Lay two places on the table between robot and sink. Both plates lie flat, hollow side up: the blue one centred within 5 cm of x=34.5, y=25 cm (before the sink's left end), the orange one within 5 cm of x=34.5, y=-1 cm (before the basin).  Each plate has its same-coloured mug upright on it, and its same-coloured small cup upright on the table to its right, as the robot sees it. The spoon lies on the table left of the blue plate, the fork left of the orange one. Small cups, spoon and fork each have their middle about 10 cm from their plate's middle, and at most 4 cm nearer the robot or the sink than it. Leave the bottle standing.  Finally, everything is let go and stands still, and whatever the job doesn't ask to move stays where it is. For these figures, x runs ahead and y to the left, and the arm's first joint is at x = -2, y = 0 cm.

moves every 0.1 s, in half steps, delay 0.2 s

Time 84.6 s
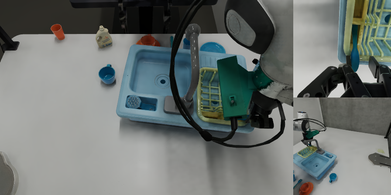C562 R569617300518598500506499600038e507497392

R508514485
R507510488
R503504492
R499504498
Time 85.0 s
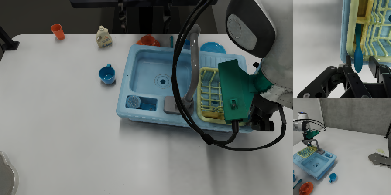C562 R570618299518598499507500600038e508499391

R496504502
R496504504
R496504506
R496504506
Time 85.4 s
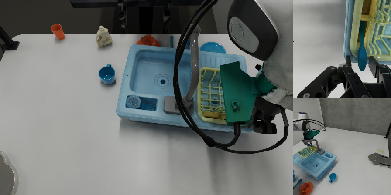C562 R571618297518598498507501600038e508500391

R496504506
R496504506
R496504506
R496504506
R496504506500500500462
R496504506500500500462
R497504504500500500465
R496504502497500499475
R496506500497500499484
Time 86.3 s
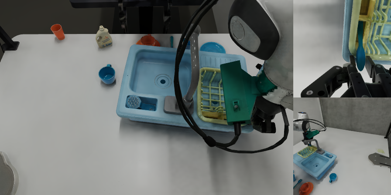C562 R571618298517598499507500600020e508500391

R497506499497500499484
R497506499497500499484
R497506499
R497506499
R497506499
R497506499
R500480500
R502454499
R506422499
R511388499
R514366502
R517356507499502498490
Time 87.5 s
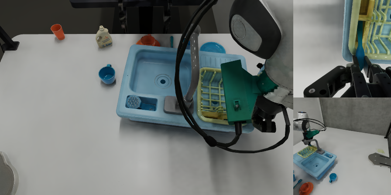C562 R571616298517599499507500600015e509499392

R522382549503512501490
R527412587508522503490
R532450641512538507490
R536472676516548510490
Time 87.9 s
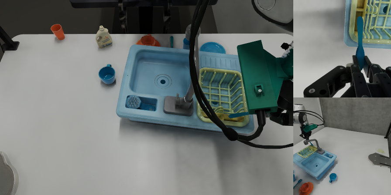C562 R573602298515599498510501600016e509491395

R533486693518560514490
R525490695517566516490
R517496692518574518490
R513500688518578518490
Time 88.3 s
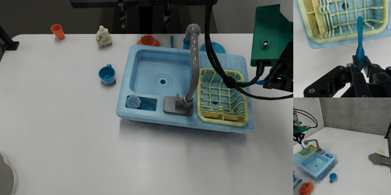C562 R579603320508600505533493594016e513481401

R510506683518580518490
R511514680518582518490
R513524674516582519490
R514532669517580521490
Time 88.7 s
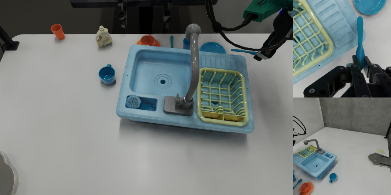C562 R583609347499599515566489574016e519473408

R518550658518578518490
R521564646517576516490
R524584598513568513490
R526602552512562512490
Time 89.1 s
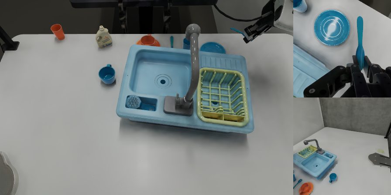C562 R585618372495596526590493542016e526472411

R530600497511552508490
R533592455512546505490
R537570444507534501490
R536552451506524499490
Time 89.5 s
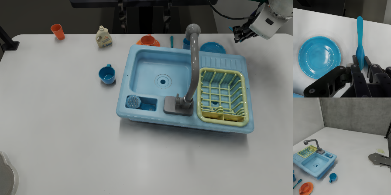C562 R585633381494594534599501515016e531480408

R533532472505516497490
R532516489505510497490
R530500497504508496490
R528490497503506496490
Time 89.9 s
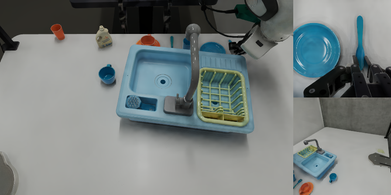C562 R586644375496593536600502505015e534490403

R500500500500500500490
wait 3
R503496501
R507490501
R513490500501502497490
R521488501502504495490
R523492502502504495490
R525494501502504495490
R525494501502504495490
R525494501502504495490
R525494501502504495490
R525494501502504495490
R523494502503504496490
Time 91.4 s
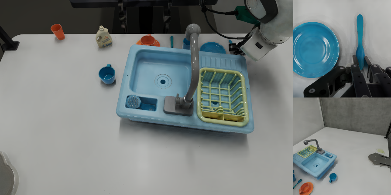C562 R587644375496593536600503505015e534491402

R517494503503504496490
R510494502
R503494501
R497494499
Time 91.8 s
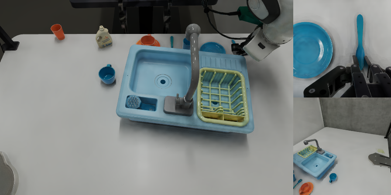C562 R590644375498593537600501504015e534492402

R496494500
R496494500
R496494500
R496494500
R496494502
R498494501
R498494501
R498494501
